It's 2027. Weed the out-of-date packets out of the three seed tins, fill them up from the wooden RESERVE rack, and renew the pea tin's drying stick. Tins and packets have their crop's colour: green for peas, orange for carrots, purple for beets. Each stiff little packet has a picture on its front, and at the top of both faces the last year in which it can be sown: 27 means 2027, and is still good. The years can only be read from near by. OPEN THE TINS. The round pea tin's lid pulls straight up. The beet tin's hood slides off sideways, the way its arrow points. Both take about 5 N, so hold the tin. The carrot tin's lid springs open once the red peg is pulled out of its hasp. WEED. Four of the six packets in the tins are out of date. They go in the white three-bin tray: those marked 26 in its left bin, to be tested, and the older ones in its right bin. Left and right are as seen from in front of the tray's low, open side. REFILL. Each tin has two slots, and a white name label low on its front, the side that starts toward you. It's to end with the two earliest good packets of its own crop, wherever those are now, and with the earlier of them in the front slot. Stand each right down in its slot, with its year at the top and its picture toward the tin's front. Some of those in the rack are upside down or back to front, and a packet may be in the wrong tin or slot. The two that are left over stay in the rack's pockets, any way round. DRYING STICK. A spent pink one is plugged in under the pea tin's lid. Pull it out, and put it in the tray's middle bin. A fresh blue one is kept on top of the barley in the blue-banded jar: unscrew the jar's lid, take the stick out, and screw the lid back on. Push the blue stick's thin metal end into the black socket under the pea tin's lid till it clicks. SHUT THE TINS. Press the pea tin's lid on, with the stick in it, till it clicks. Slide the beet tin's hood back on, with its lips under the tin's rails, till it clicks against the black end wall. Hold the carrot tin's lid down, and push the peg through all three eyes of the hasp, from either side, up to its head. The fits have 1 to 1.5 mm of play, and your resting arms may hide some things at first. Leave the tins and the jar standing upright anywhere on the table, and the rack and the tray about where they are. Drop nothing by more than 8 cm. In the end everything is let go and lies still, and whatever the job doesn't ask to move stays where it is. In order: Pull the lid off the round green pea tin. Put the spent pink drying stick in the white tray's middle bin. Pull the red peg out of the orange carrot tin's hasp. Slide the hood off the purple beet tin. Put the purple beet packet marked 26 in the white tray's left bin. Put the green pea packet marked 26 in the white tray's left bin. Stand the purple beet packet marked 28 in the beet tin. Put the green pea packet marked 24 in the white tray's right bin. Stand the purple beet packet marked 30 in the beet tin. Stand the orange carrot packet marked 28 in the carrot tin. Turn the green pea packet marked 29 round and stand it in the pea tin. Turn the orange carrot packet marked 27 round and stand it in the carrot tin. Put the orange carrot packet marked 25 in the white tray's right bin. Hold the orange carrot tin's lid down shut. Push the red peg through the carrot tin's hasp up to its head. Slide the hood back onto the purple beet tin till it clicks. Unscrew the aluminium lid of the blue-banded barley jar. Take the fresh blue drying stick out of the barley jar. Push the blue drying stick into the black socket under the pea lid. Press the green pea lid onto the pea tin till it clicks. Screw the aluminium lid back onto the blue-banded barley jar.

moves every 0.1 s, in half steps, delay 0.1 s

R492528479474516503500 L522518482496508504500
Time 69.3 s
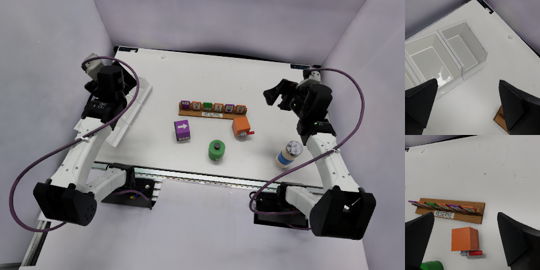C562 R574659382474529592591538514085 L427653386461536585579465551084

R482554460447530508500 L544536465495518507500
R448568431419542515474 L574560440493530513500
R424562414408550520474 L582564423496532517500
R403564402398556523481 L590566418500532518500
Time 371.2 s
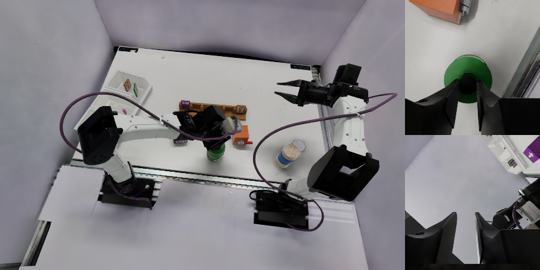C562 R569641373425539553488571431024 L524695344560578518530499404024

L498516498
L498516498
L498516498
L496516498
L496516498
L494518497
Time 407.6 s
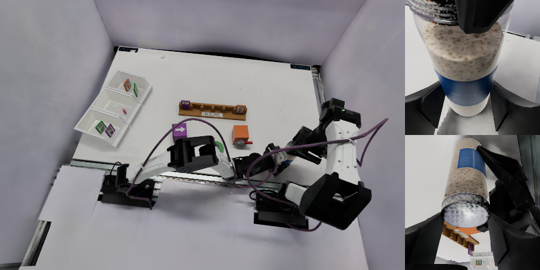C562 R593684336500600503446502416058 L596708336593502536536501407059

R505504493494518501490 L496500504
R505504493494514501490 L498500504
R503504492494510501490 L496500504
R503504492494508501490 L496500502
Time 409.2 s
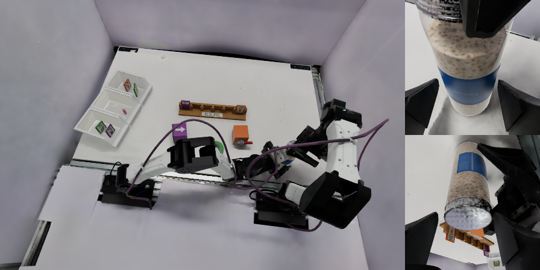C562 R595685336500600499433499426076 L595708337591502541541501409083

R485468490498480502500 L493496491500508500500
R484440486496482502500 L484492484500508498500
R489410491508482499500 L474494479500508498500
R490394497515484494500 L470484479500508496500
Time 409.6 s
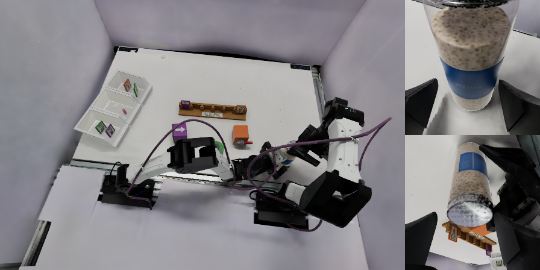C562 R595679337501600501433502426076 L592711337591504541541501409083

R489406491519484494500 L469470475501508494500
R487414489523484491500 L471464473501508492500
R486442485515484494500 L471466471501508492500
R485466488508484497500 L469472471499508494500
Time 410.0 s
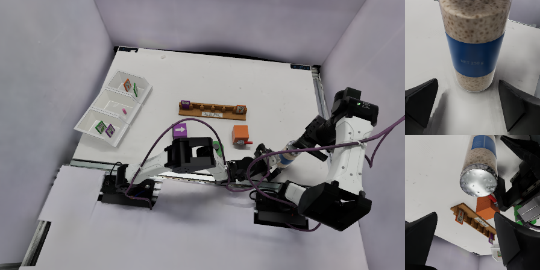C562 R595667337506599512434513426076 L587710334591504540540501408083

R487484491502484500500 L459474474500506496500
R489490495500484500500 L451470477500506498500
R492490497502484500500 L444452488498506500500
R490488497502484500500 L443436496498508500500
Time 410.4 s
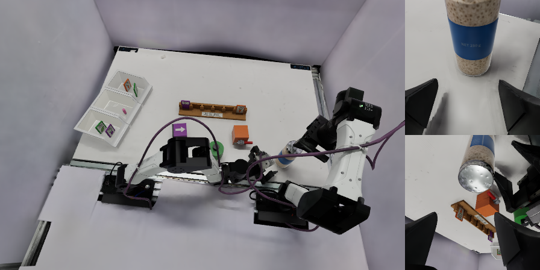C562 R595666336506599512435513425076 L579709331592506539539502408083

R492490497502486500500 L426418502496510502500
R492492499502490500500 L410412504495512509500
R494496499502494502500 L386424508494512515500
R494498501 L375436514492514519500
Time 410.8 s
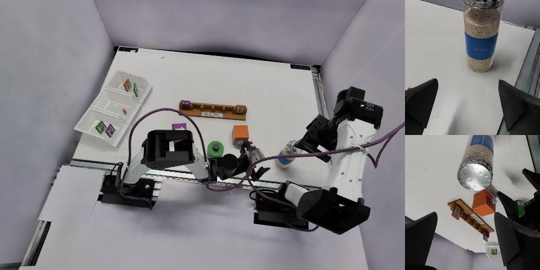C562 R595665336506599512439513422076 L565693332592505538538502408083

R496498502 L362462511490516523500
R496498502 L356486506489518527500
L349508502487520532500
L345522497486522534500
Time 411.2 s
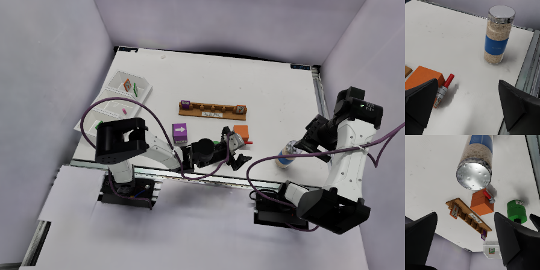C562 R594665336505599513440513421076 L543679336593509537537502407083

L342538491486524534500
L339554485484526536500
L348560488486524536500
L357560495488520534500
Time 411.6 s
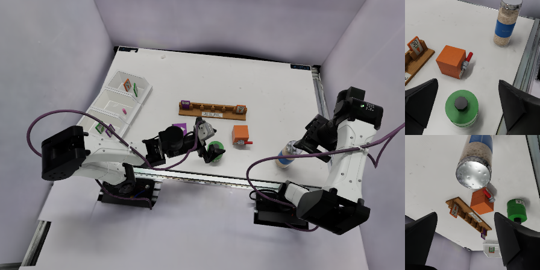C562 R594665336504599513440513421076 L518675341593514534534501406083

L384556503489512529500
L406558506487504526500
L449564491484508524500
L476566482482512522500
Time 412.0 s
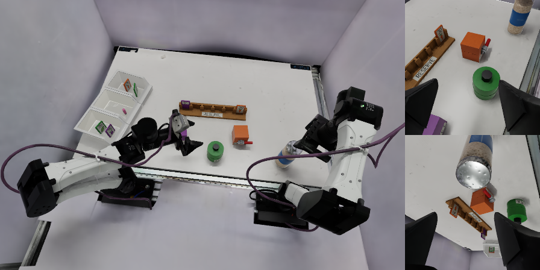C562 R594665336504599513440513421076 L501672346591515539539504408083

L495564476484514520500
L498556478486512518500
L498548484487510513500
L498544484489510513500
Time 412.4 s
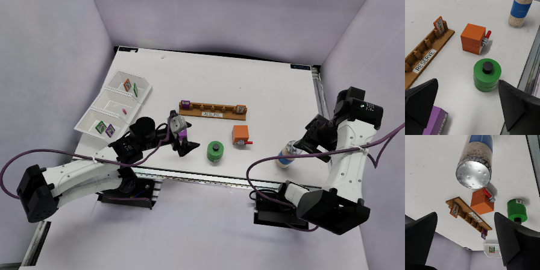C562 R594665336504599513439513422076 L501675345591519536536503407083

L498538486491508511500
L499524492493506507500
L500508496
hold
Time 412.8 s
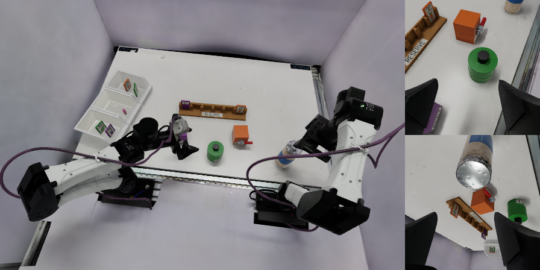C562 R594665336504599513439513422076 L500681343591526532533500406083

L502496500
L502494500
L500494502
L500494502
L500494502
L500494502
L500494502
L500494502
L500496502
L502496502
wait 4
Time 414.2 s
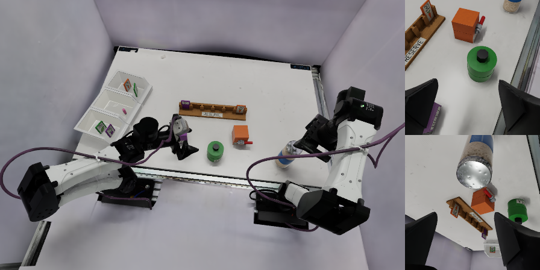C562 R594665336505599513439513422076 L500681343591526531532500405083

hold
hold
hold
hold
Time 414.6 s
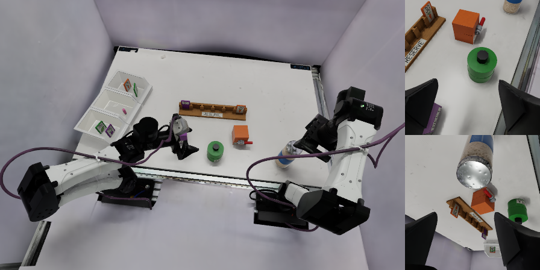C562 R594665336505599513439513422076 L500680343591526531532500405083

hold
hold
hold
hold
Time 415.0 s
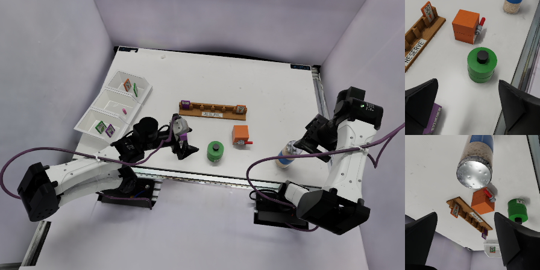C562 R594665336505599513439513422076 L500680343591526531532500405083

hold
hold
hold
hold
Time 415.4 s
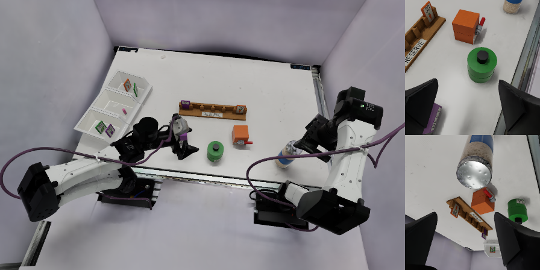C562 R594665336505599513439513422076 L500680343591526531532500405083

hold
hold
hold
hold
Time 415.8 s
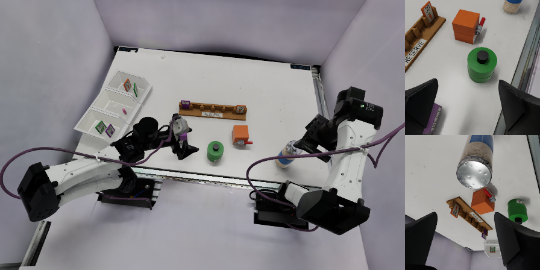C562 R594665336505599513439513422076 L500680343591526531532500405083

done
